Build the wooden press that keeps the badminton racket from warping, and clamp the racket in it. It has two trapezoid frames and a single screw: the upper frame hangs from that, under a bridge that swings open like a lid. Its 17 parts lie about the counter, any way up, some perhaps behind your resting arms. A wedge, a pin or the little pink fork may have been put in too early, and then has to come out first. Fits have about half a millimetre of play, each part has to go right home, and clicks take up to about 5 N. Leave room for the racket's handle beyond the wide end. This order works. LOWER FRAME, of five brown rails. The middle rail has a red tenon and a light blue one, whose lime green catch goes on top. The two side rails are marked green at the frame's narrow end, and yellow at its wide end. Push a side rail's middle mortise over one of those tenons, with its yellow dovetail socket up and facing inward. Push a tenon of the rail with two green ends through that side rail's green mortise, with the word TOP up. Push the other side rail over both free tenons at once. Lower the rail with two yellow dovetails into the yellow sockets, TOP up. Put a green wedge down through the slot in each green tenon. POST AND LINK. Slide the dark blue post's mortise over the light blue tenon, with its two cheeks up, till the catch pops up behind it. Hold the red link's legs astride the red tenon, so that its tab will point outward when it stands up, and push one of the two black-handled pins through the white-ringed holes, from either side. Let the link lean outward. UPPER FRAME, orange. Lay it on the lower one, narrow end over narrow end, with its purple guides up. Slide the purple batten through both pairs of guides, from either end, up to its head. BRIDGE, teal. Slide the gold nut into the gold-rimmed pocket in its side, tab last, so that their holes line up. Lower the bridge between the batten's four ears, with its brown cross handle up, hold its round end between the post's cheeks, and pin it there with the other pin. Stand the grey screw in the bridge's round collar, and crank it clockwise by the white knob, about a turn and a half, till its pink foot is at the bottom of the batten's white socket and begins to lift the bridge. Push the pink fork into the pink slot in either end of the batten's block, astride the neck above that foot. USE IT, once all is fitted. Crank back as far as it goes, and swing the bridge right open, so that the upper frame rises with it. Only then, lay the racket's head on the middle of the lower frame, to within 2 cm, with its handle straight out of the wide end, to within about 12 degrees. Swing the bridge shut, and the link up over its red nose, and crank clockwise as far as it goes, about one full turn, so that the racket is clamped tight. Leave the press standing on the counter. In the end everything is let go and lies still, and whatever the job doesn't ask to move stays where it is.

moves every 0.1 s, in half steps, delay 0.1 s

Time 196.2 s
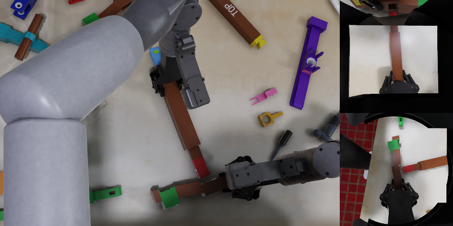C574 R566707262450586489480500598026e665636227 L538709313512594468407500463034e487608277

R496506502
hold
hold
hold
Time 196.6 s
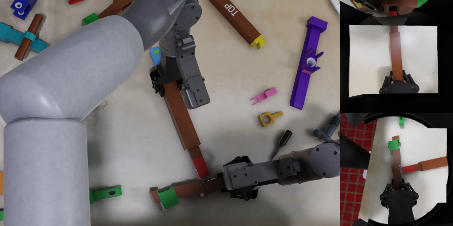C574 R565708263450586489479500598026e664637227 L538709313512594468407500463034e487608277

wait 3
R499504508500502498506
R497508512
R495504513
R495502513
R498502514
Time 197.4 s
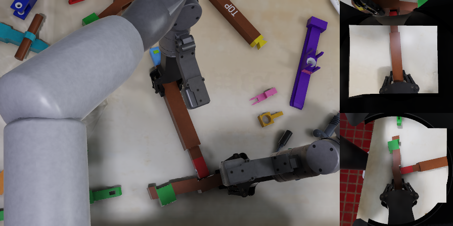C574 R564708264451586490480500598026e663638229 L538709313512594468407500463034e487608277

R498502516
R496502521
R493502527
R493502527
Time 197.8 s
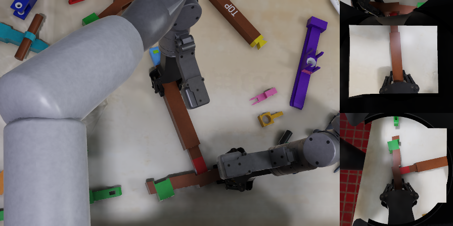C574 R563709268451586490480500598026e662639231 L538709313512594469407500463034e487608277

R493502527
R493502527
R493502527
R493502527
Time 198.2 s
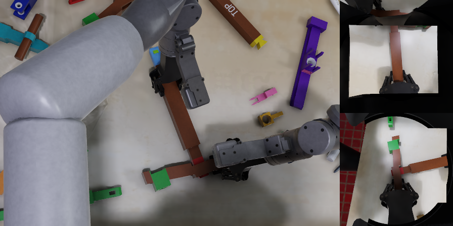C574 R561709273451586490480500598026e659641234 L538709313512594468407500463034e487608277

R493502527
R496502517
R498502514
R496502517
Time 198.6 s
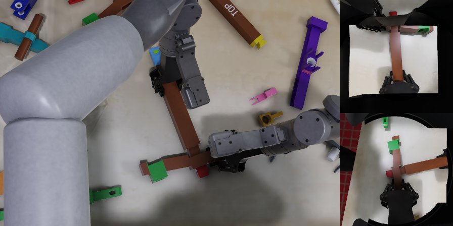C574 R559709277451586490480500598026e657642237 L538709313512594468407500463034e487608277

R496502519
R499502510
R499502508e498490514
R499502512e498488516
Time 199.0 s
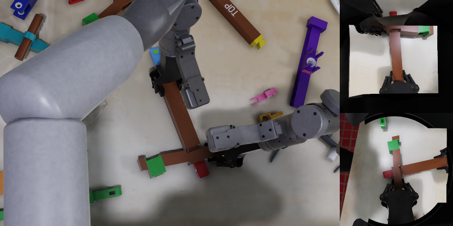C574 R558709279451586490480500598026e655642239 L538709313512594468407500463034e487608277

R498502514
R498502516
R499500510
R501500506
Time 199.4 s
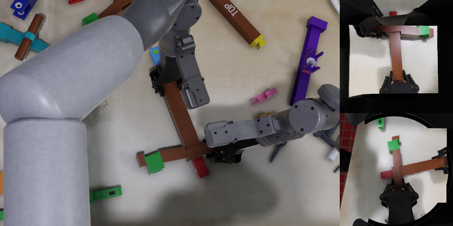C574 R558709281451586489480500598026e654641241 L538709313512594469407500463034e487608277

R500500504
R500502504
R500502504
R500500504
R500500504
R500500504
R500502504
R500502504
R500500504
R500500504
R500500504
R500502504
R500500502500500500515 L502500498502498500515
R500500500500500500515 L502500498502498500515
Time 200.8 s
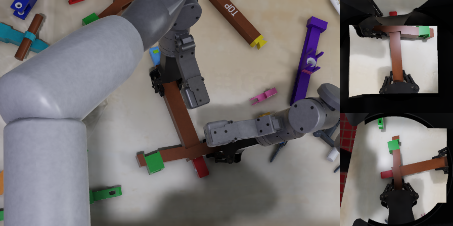C574 R558709281451586489480500598027e654641241 L538709313513594469407500463035e487608277

R500500500500500500511 L498500500500500500512
L494500505
R508472499 L495474507
R514446500 L497446508
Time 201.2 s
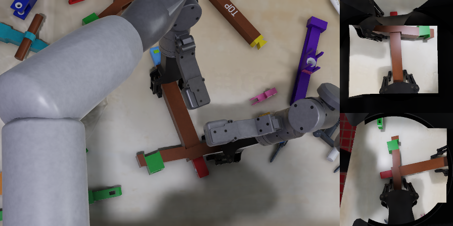C574 R558708281451587489480500598039e655640241 L538708313513594469407500463047e486606277

R529426509 L488434523506492497500
R539424510500502500500 L479440530512486495500
R550434515502506498500 L470462535515480492495
R554446512502508498500e537448484 L468480536517476490495
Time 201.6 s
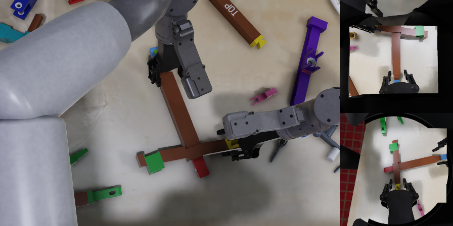C574 R564695282451587490481501598039e659634240 L535697317517595474410504457047e480600276

R545462509500506498500e529454487 L472494523511480493500
R548464513502506498500 L472496523513480493495
R551458509500506498500 L471496529517478492500
R545462509 L468494524513482493500
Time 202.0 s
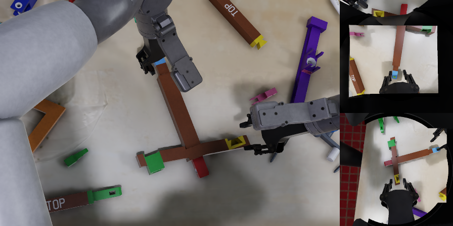C574 R573687285452587492486501599039e665626237 L530696324526596488418515444041e470596273

R521480504 L469494526513478491500e443506478
R506494499e506478501 L463494534517472490500e435512473
Re504478504 L462494536519470486492
R504500500 L464494536521470486492
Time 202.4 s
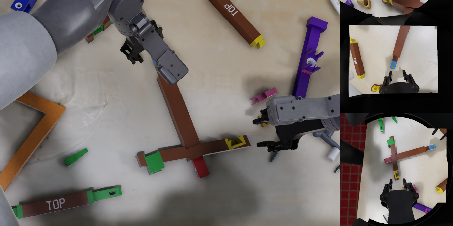C574 R577683286452587493487500599039e667622235 L523694331533594505431528433038e459596268

L460496538521468488491
L460496537521470488495
L458496537521470488495
L457498535519470488500
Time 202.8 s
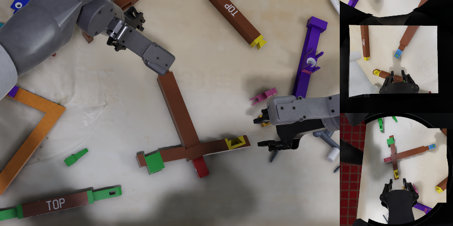C574 R577683286452587493487500599039e667621235 L515693339538588527450545426029e449597262

Re502480504 L457500535519470488500
Re502478504 L458500537521470488500e465530472
R502500504 L460500537521470488500e469534473
L461500534519468488500
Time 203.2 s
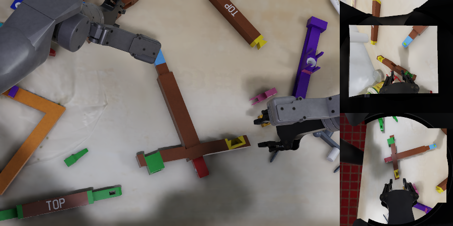C574 R578683286452588493487500599039e667619236 L507692348537579548471559425027e442601257

L461500534519468488500
L462500536521470488500
L460504537521470488500
L459504535519470488500
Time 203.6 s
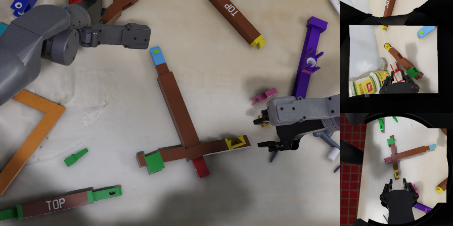C574 R577683285452587493487501599039e667619236 L499691356531567567494572431027e439607254

Re502484502 L472504519509482493500
Re502482502 L474502519509484493500
R504498502 L473498527513480493500
L470504523513480493500
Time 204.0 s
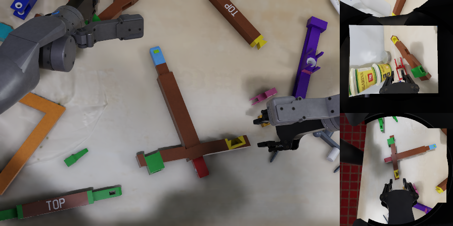C574 R577683286452587493487500599039e668617236 L493691362524558578509578438027e438611253

L485502512508490495500
L487502509506492497500
L485498514506490497500
L485502512506490497500
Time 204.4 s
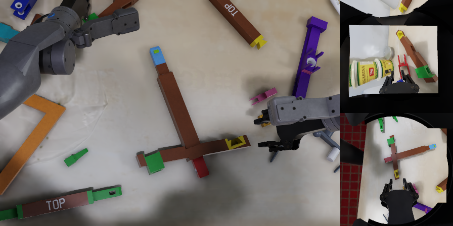C574 R577683285452587493487501599039e668617236 L489692365519553583516581444027e439614253

L487500511506492497500e500518498
L489500509506492497500
Re500488502 L487500509506492497500
Re500486504 L487500509504492498500
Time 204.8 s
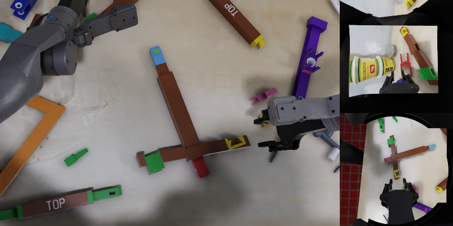C574 R577683285452587493487501599039e668616236 L487692367515549586521583449027e439617253

L491500509504494498500
L494498505
hold
hold
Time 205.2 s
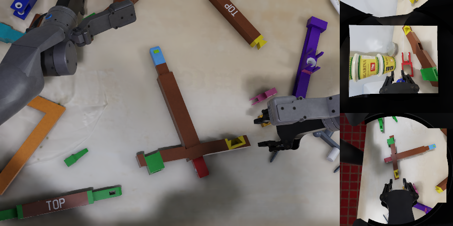C574 R577683286452587493487500599039e668615236 L486692368513547587524584451027e439618254

hold
hold
hold
hold
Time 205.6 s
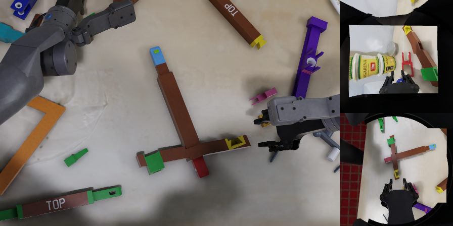C574 R577683285452587493487501599039e668615237 L486692368513547587524584451027e440618254

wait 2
L501516512
L500530520502502500500
L498536522
L496532517502502502500
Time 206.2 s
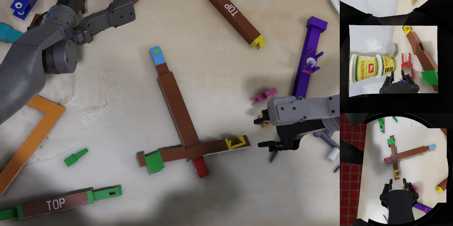C574 R577683285452587493487501599039e668615237 L486695371514546588524584452027e441620255

L497520510
L497518508
L499514508
L501516508
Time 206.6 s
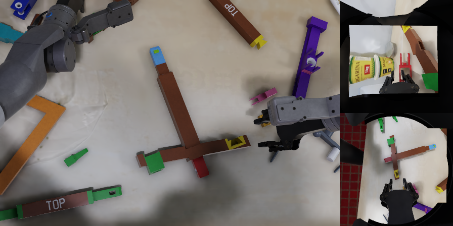C574 R577683285452587493487501599039e668615237 L486699373515545588523585452027e444623257

L501516508
L501516508
L501514508
L499510506
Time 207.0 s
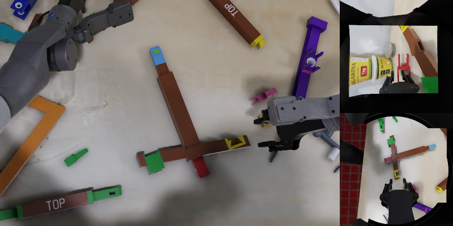C574 R577683285452587493487501599039e668615237 L486701374515546588523585452027e446624258

L500504504500500500473
L498502502500500500473
L500500500500500500485
L500504498
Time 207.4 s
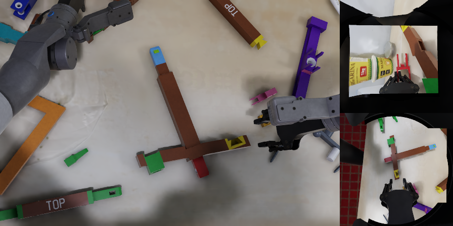C574 R577683285452587493487501599039e668615237 L486702375515545588523585453005e447625259

L500504498
L500504498
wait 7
R514508500502490496500 L500472498
R526516501503478494500 L500442498
R526516501503478494500 L501424506
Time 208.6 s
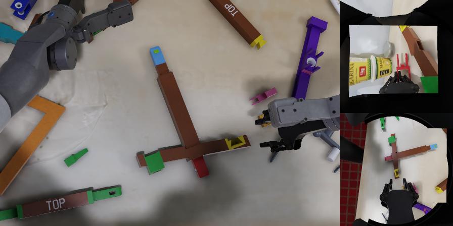C574 R579684285454588492481500598039e668614237 L486701374515547587523584451005e446624258

R532518503505474491500 L503444512
R538522502505466489500 L503472508
R542524501505464489500 L501486506
R542524501507464489500e494482515 L501486506
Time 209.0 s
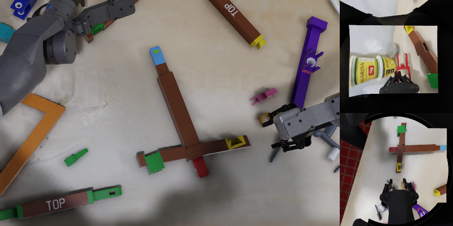C574 R586688286462591486461498592039e667614239 L486694374515547587523584451005e443620257

R542524501507466487500e494478515 L499486506
R545522505507464487500 L499486506
R541520504505466489495 L501488506
R534518502505474491495 L502492504
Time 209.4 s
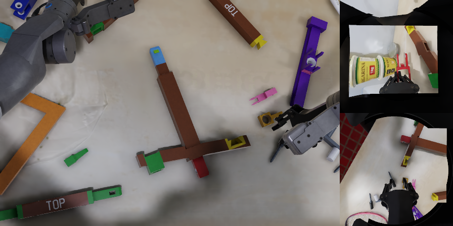C574 R595693286473595482438497578039e666611241 L486693374515546587523584452005e443620257

R526514501503480494500 L500496502
R514508500502488496500e495474511
R512506501502490496500e493470513
R516504502503488494500
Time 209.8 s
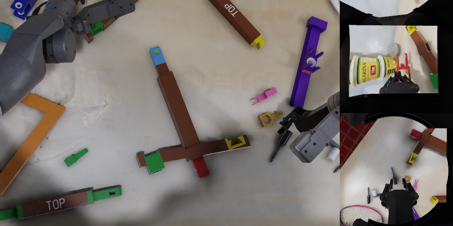C574 R599695286479596481429498570035e665609243 L486693375515546588523585452005e443620257

R516506502502488496500
R512508501502490496500
R512508501502490496500e495478509
R510506499502490496500e493474511
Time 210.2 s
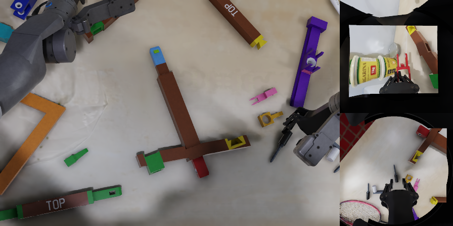C574 R602696286483597481423499564035e664607244 L486692375515546588523585452005e443620257

R515504504502490496500
R508502503502494498500
hold
hold
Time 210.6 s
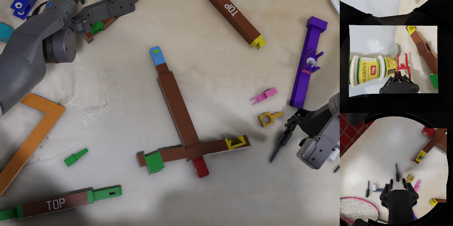C574 R604697287486597481420500560035e664604245 L486692375515546588523585452005e443620257

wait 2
R498520500500496500500
R498536498500494500500
R499542494498492500500
R500534496498494500500
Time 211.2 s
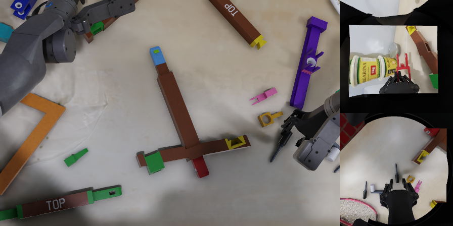C574 R604701287486597481418500558035e663605246 L486692375515546588523585452005e443620257

R500520496e490490515
R500516496e489484513
R502514500
R500514500
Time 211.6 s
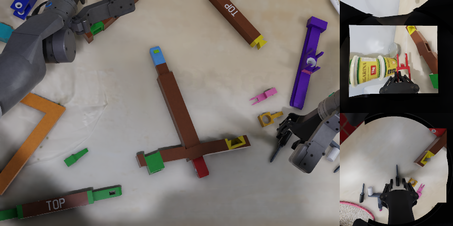C574 R604706286486597480417500556035e661604248 L486692375515546588523585452005e443620257

R498514498
R498514496
R500514496
R500514498e491492509
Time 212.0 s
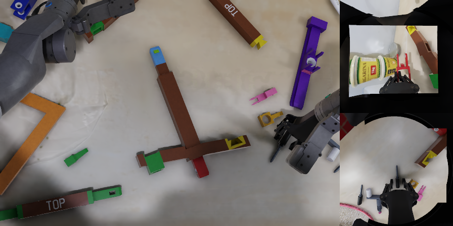C574 R603708286486597480417500556035e660605249 L486692375515546588523585452005e443620257

R500510500500498500471e493492509
R502502502500498498471
R500500502500500500481
R500500500500500500492
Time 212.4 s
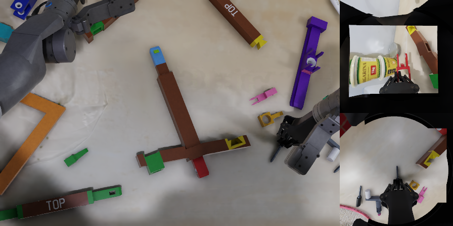C574 R603710286487597480417500556014e660604250 L486692375515546588523585452005e443620257

R500500500500500500492
R500500500500500500492
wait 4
L512476483511508509496
L523454467524516516496
L531450454526520517496
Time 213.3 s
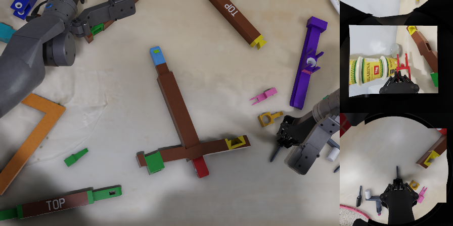C574 R604710286487597480417500556015e660604250 L487688373516540590518589457005e442619256

L529454451524522518496
L529452453526522517496
L527452455526520517496
Re495488507 L529460453524520518496
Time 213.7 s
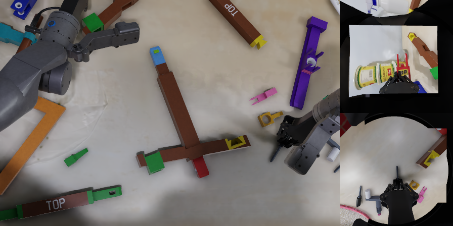C574 R603710286487597480417500556015e660604250 L493677365526524594500597475005e436616250

Re495486507 L529462455526522517496
L527470455526522515496e481504476
L525474455526520515496e483506476
L525482455524520514496
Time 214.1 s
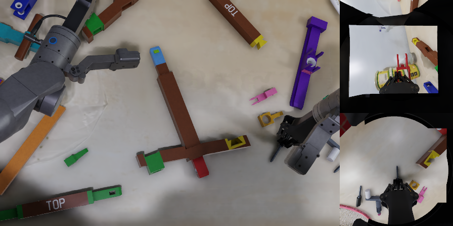C574 R603710286487597480417500556015e659603251 L499668356538509592485599496005e433614246

L525484455524522514496
L525490455524524516496
L523490455526524515496
L522494459526522513496
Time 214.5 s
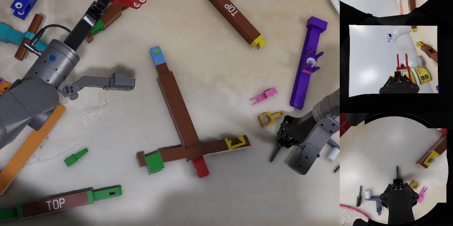C574 R604710286487597480417500556015e659602251 L504664347553497585476595519005e431615244

L522498459526522513496
Re494490505 L524504459526524513496
Re494490505 L522504459526524513496
L522506459524522514496
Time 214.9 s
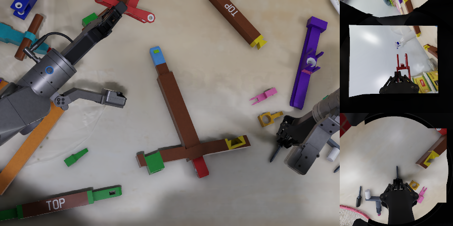C574 R603710286486597480417500556015e659602251 L509662339568486572473586542005e432616244

L524506459526522513496e504516504
L526506459526524513496e506518503
L522506461525524511496
L524504461525524511496
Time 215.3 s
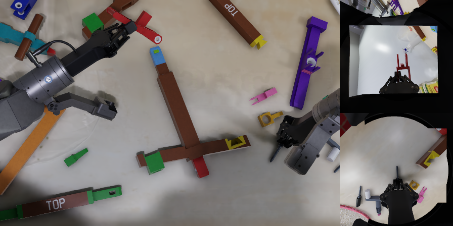C574 R603710286487597480417500556015e658601251 L515662330581481556474574562005e433618245

L524506461524526514496
L524506461524526514496
L524502463526526513496
L526502461526526513496e507508507
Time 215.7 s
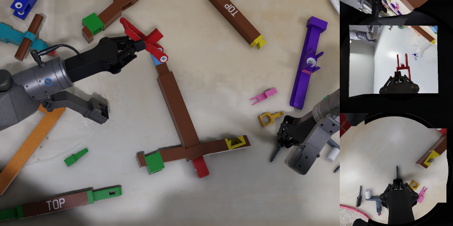C574 R604710286487597480417500556015e658601251 L520663321591481535482559579005e435619248

L524502461526526513496e507510505
L522500463523526512496
L524500463523526512496
L524498463523526512496
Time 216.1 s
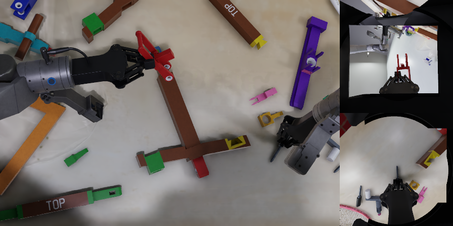C574 R604710286487597480417500556015e658601251 L525663312598486513494542590005e437619250

L524500461523528512496
L526500461523528512496
L526500463524528514496e509496511
L524500461524528514496e509496511
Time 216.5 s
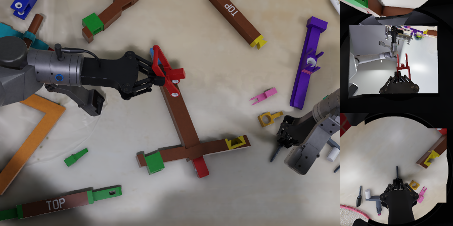C574 R604710286487597480417500556015e658601251 L529664304599495491510526596005e440617254

L524496465521528510496
L526498461521530512496
L526500463524528514496
L526502461524528514496
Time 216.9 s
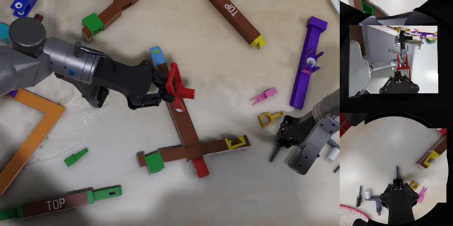C574 R604710286487597480417500556015e658601251 L534664296595507471528513595005e442615257

L528504459521530512496
L528506459521530512496
L526508457522530514496
R494470499500504500490 L524508461520528514496
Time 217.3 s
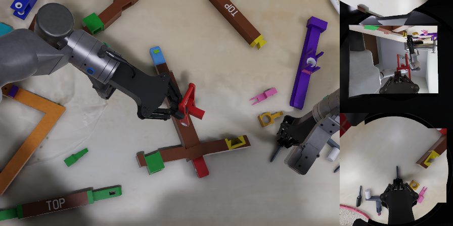C574 R604710286487597480417500556015e659601251 L538666288586523454547502588005e446610261

R490440497500506502490 L524508463517526512496
R492444503 L519506472513518509496
R477470496504516504490 L519510470513520511496
R460486486505528508490 L520518462518526514496
